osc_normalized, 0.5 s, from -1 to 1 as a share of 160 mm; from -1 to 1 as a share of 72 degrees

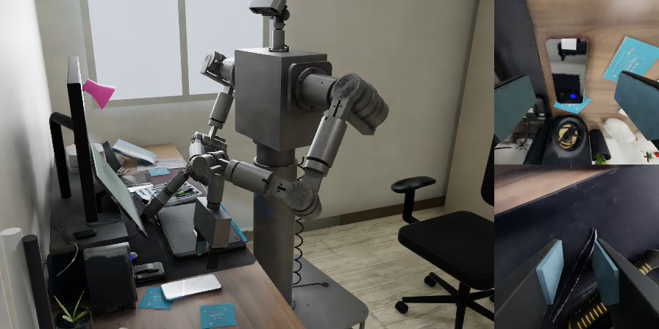R 429 -255 19, 50 -44 -74, -66 -75 0, 30. L 407 237 105, 16 -1 -99, 9 100 0, 81. Base. Camera 856 1205 766, -48 -81 -34, -86 52 0

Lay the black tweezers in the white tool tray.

[0.021, 0.035, 0.010, -0.011, -0.015, 0.016, 0.52, 0.000, 0.000, 0.000, 0.000, 0.000, 0.000, -0.99, 0.001, -0.001, -0.002]
